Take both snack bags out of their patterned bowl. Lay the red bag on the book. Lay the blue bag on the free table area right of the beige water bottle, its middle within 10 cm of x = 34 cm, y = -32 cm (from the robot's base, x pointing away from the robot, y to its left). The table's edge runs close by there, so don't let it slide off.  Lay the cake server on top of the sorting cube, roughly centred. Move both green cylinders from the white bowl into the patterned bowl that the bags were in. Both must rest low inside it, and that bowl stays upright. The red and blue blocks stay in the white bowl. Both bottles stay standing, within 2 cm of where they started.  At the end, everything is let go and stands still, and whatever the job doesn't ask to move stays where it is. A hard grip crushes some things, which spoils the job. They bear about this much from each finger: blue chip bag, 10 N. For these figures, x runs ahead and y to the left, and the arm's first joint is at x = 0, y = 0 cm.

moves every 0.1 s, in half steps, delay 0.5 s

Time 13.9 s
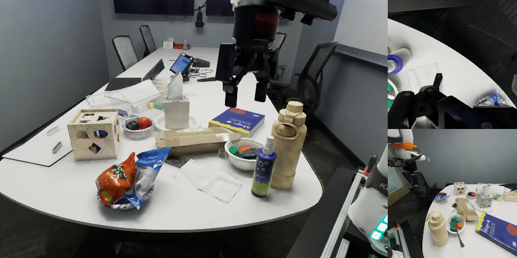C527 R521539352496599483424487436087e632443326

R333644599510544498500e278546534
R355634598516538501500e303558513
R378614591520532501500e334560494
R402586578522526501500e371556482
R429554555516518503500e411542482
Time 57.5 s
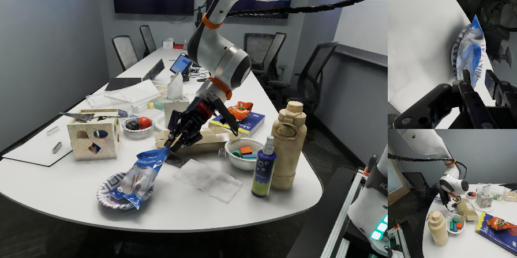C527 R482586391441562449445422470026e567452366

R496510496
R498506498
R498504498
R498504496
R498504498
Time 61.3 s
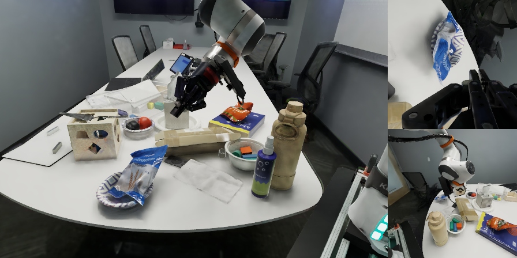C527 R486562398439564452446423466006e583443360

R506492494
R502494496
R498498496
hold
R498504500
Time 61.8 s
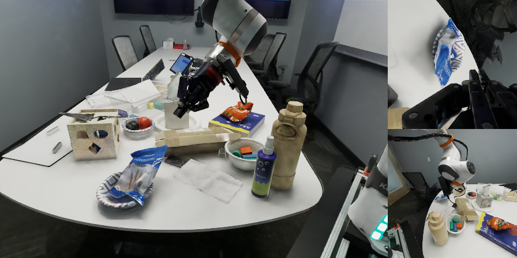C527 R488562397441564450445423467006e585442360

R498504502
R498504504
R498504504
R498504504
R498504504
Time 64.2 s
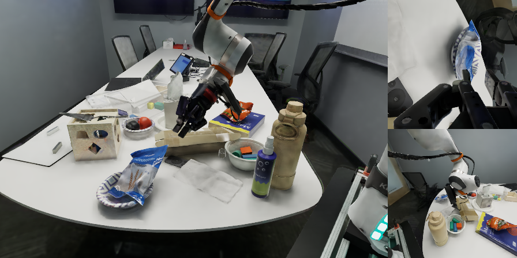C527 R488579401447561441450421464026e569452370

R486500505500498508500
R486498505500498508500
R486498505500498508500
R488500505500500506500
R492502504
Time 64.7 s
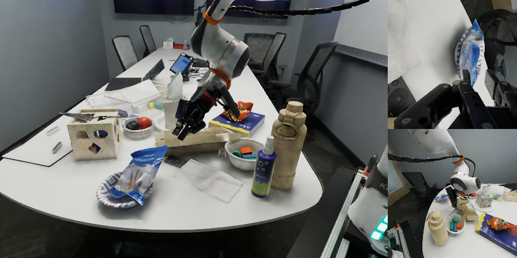C527 R488581402448561440450421464026e566454372

R496502502
hold
hold
hold
hold
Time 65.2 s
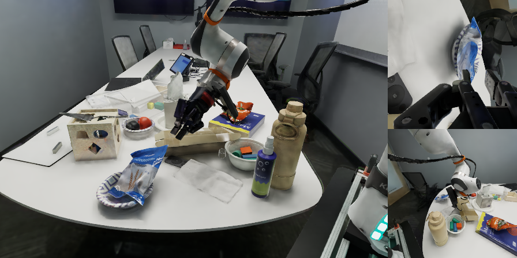C527 R486581403446559440453420464026e566455372

R493508488
R481518477500498502500
R473528467
R474536465
R475536469
R483530483
R484526489506500496500
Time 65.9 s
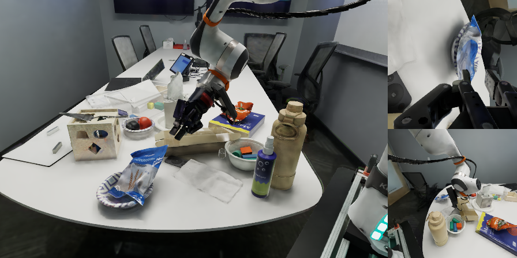C527 R485582403445558440454419464026e565456372

R484524491506502496500
R484524491508502496500
R484524489508502496500
R486524489506500496500
R486524489506500496500
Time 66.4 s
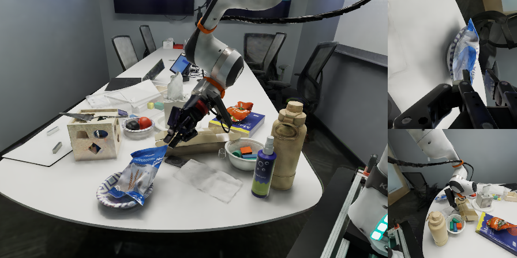C527 R481585397445555437456417465026e562458373

R488524493506500496500
R492520498506502496500
R494518500508502494500
R496514502508502494500
R498512500508500496500
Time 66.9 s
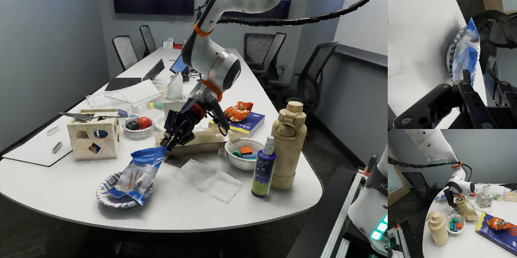C527 R479587394445555437456417465026e560459372

R498512500506500496500
R498510500504500496500
R500506500
R502504500
hold
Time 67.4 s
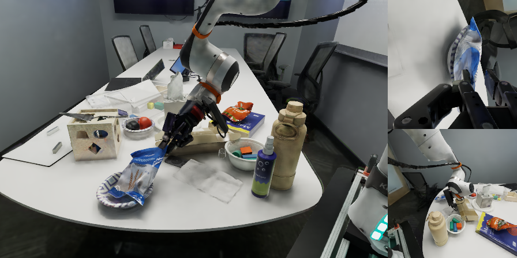C527 R478589394445556438456418465026e559460372

hold
hold
hold
hold
hold
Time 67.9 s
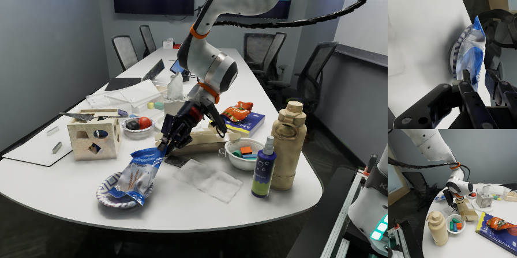C527 R477590394446558439455419463026e559460372

hold
hold
hold
R500498498500500500481
R502498498500500500481
R502498500500500500484
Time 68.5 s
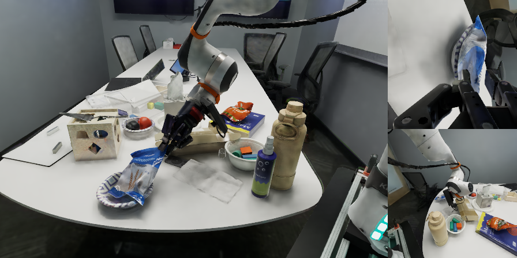C527 R478590394446558439454419463026e559460372

R502498500500500500494
hold
hold
hold
hold
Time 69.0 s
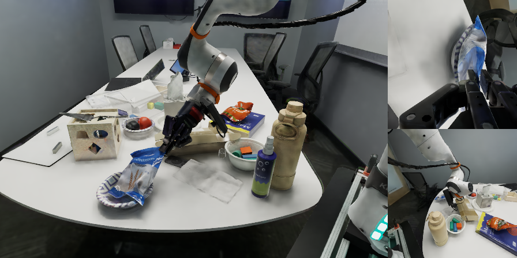C527 R477590394446558439454419463010e559460371

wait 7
R500474498
R500450498
R504426502
R510410504
R520404511
R529406517
R535412522
R539416526
R539420526
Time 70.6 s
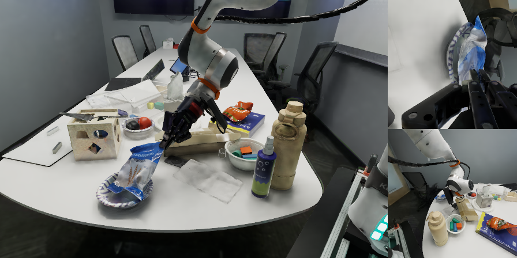C527 R477585395446559440454419463007e561457370

R539420528
R529442517
R520464509
R512484501
R506496496
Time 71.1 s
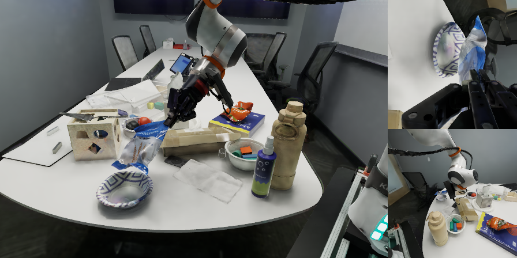C527 R481569399446559440454420463007e570450367

R506498496
R504498498
R502496500
R500496502
R498496502
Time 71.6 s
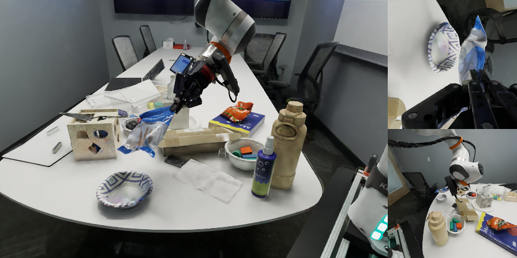C527 R485561403445559441454419463007e576447366

R498496502
R496496502
R496496502
R496498502
hold
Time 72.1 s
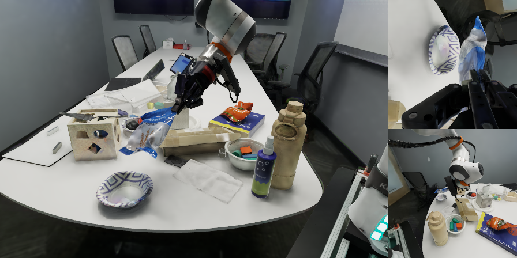C527 R486561402446559439454419463007e576447366

hold
hold
hold
R523502515
R545500530502500498500
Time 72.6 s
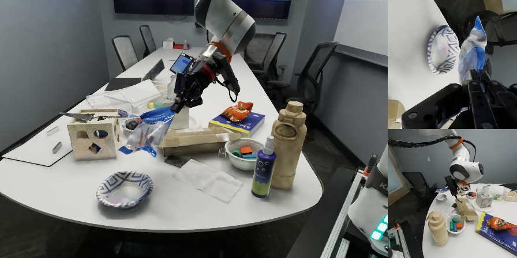C527 R485560402446558439454419463007e577447366

R566498545504500496500
R578494554506500496500
R582490554506500498500
R582490552506500498500
R582492548506500500500
R582494546506498500500
R582494544508498500500
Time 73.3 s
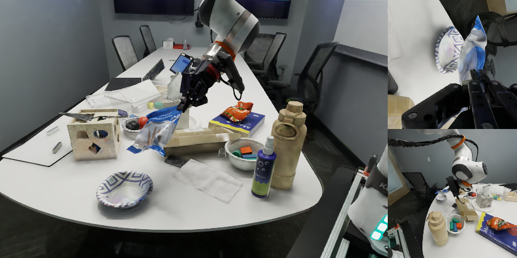C527 R491561407448560440452421462007e578447367

R582494544508496500500
R580494546508496500500
R578492546508496500500
R578492548508496500500
R576492549508496502500
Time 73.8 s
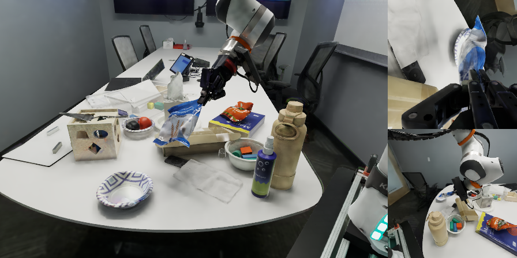C527 R506560418449564442449424461007e582446369

R576492551508496502500
R576494553508496500500
R576494553508496500500
R574496555508496500500
R574498555508494500500
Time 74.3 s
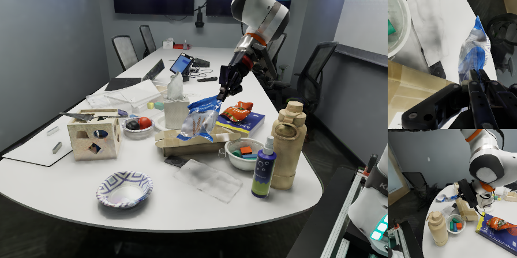C527 R522559427452568445446427458007e586445371

R573500557506494498500
R575504557506494498500
R575506557506494498500
R580508554508494498500
R580508552508494496500
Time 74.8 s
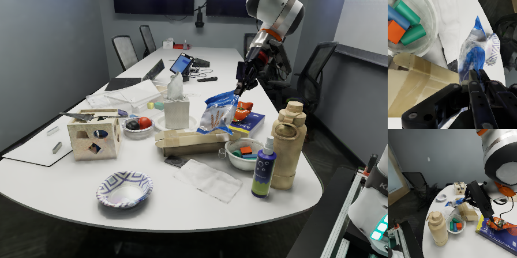C527 R537557436452571448445430456007e589445373

R582506546508492496500
R582504544508492498500
R584504540508492498500
R586506536508494498500
R589506532506494498500
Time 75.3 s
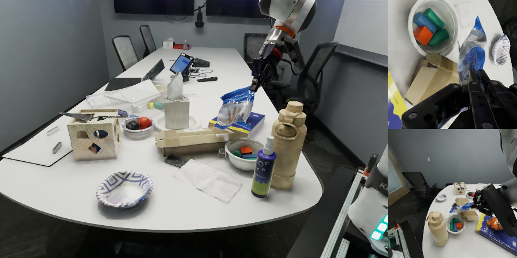C527 R553557445454574450442433454007e591446376

R589506530506494498500
R589510528508492498500
R589516528508492498500
R583530526508492498500
R579542526508492498500
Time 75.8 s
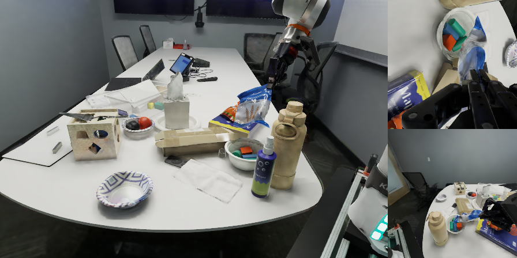C527 R569557452457577453440436451007e593447379

R571558525508492496500
R565572527508492496500
R545560526508492496500
R535564526508492496500
R525562527510494496500
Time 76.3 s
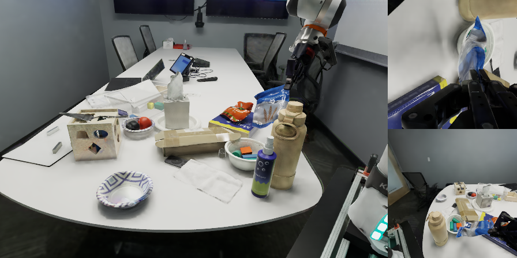C527 R587558455459579455439439449007e595448382

R521562529510494498500
R511548527510496500500
R505544524510496502500
R499540526510498504500
R495540524510498504500
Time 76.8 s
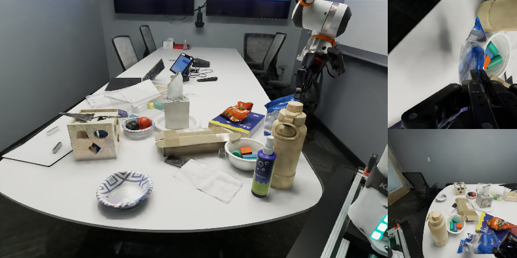C527 R597567456462581455438441448007e594452387

R495538524510498504500
R495536522510498504500
R495534522510498504500
R495534522508498506500
R495532522508498506500
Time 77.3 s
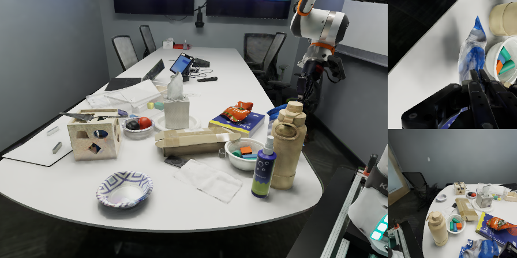C527 R600574457464582455437443447007e592455391

R495528522508498504500
R495522522510498504500
R493516524510498504500
R491512524510498504500
R493512522510498504500
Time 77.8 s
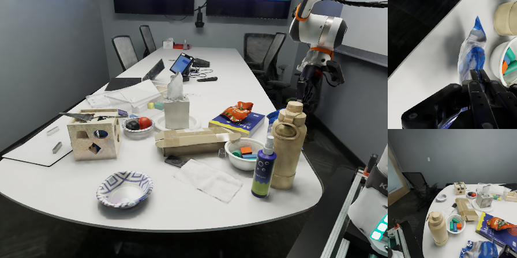C527 R601578457464582455437443447007e591456393

R493512522510498504500
R495512518508498502500
R497508512
R498506506
hold
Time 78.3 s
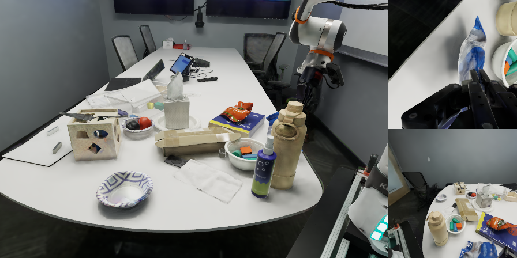C527 R601580457464582455437443447007e591457394

hold
hold
hold
R500498498500500500521
R500498498500500500521
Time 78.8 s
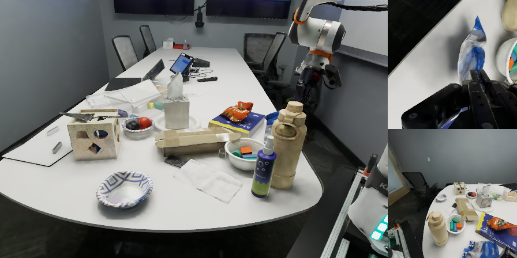C527 R600582460463583458439444444007e590458395

R500498498500500500518
R500498498500500500509
hold
hold
hold
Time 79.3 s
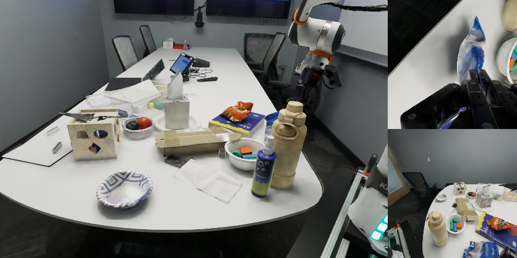C527 R600582460463583458439444444014e590458395

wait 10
R508520506
R515544517
R525566527
R536586540
R546574552
R551556562
R541510560
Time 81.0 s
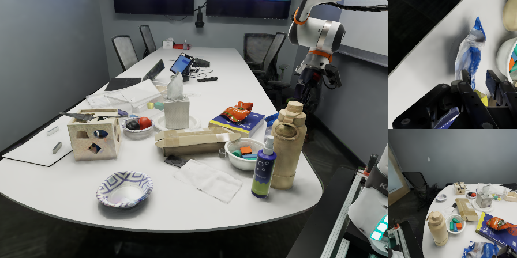C527 R600582460463583458439444444028e590459395

R528470551498502500500
R491450522498512496500
R464446494499522488500
R439450467499530482500
R426456449501532480500
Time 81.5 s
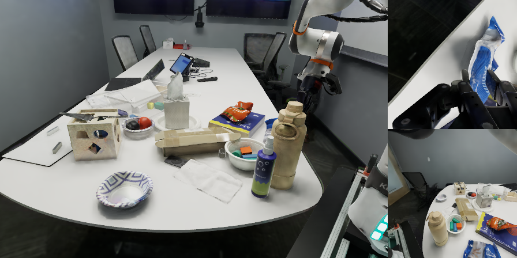C527 R607591465464584459438446444028e590465401

R421466436503532478500
R421472430503534478500
R425478427503536476500
R427484427503536478500
R427490429505536478500
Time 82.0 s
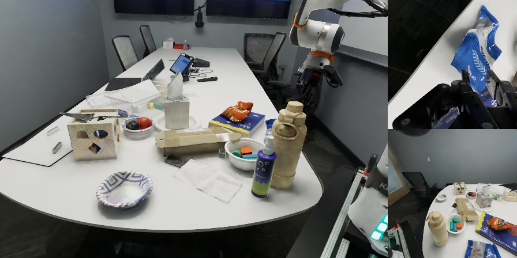C527 R604584470465586464430450449028e590462399

R427494431505534478500
R427498433505534478500
R427498435505534480500
R427498437507534480500
R427498439507534480500
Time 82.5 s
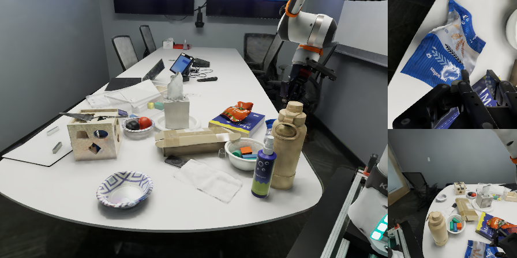C527 R589580460472592473415463463028e587450382

R427498439507534480500
R427498441507536480500
R426498445507536480500
R426500447509534480500
R424502447509534480500
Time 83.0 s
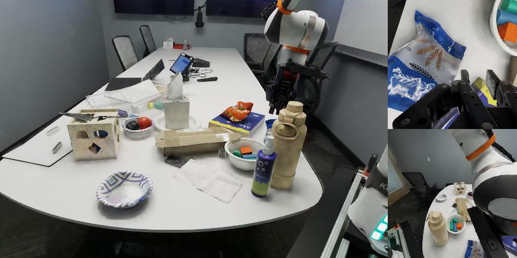C527 R575581450481596481405477479028e592443370

R426504449509534480500
R426504449507534480500
R428506451507534480500
R432506457507532480500
R442506463507530480500
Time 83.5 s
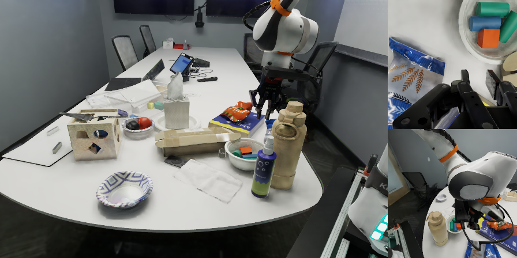C527 R561581439491599487400491498028e597440363

R453508472507526482500
R473508487505518486500
R480508493505514486500
R484508499505512486500
R484506499505512486500
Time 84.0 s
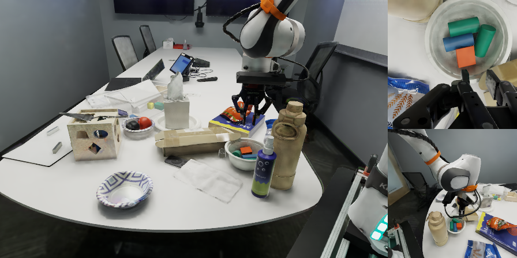C527 R546582429500600491402501517028e595440360

R482506499503510486500
R484506499503510486500
R486506499503510486500
R488506499503510486500
R488504497501508486500
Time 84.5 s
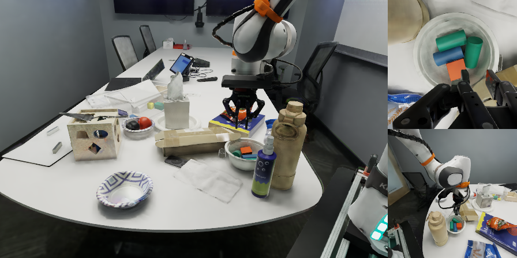C527 R540583424504600493404506527028e593440359

R494504500501506488500
R498502504501504488500
R502502506500504490500
R504500506500502490500
R504500506498502490500
